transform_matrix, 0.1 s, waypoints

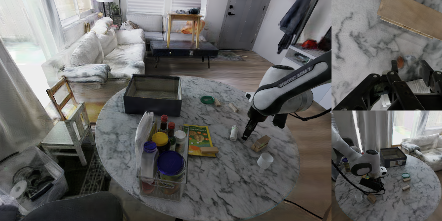R 521 -199 34, 1 2 -100, -22 97 2, 38. Camera 361 470 583, 59 -53 -61, -63 -77 6
matrix: -0.975 -0.224 0.006 0.521 -0.224 0.975 0.018 -0.199 -0.010 0.016 -1.000 0.034; gripper: 0.038

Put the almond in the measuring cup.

matrix: -0.966 -0.259 -0.006 0.526 -0.259 0.966 0.003 -0.205 0.005 0.005 -1.000 0.014; gripper: 0.039
